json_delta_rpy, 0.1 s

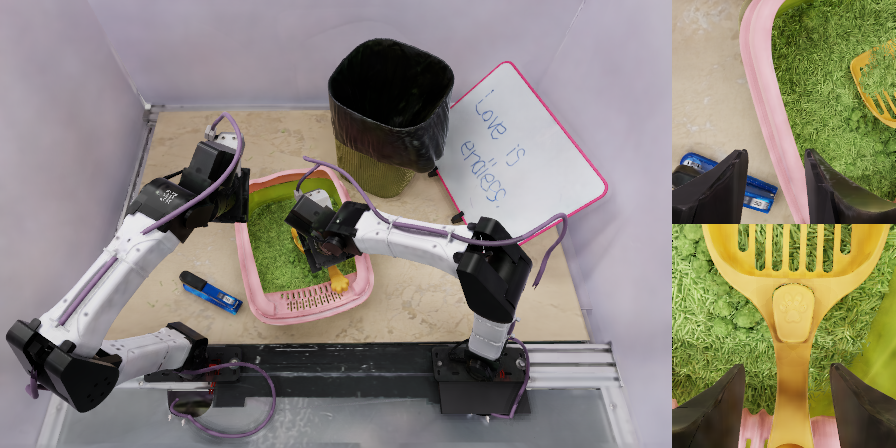R 214 20 94, 38 17 -91, 41 -91 0, 46. L 262 204 239, 65 -2 -76, -5 -100 -2, 36. Camera -163 1 946, 48 0 -88, 0 -100 0

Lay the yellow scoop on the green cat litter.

{"right": {"position": {"x": -2.4, "y": -2.0, "z": 13.5}}}
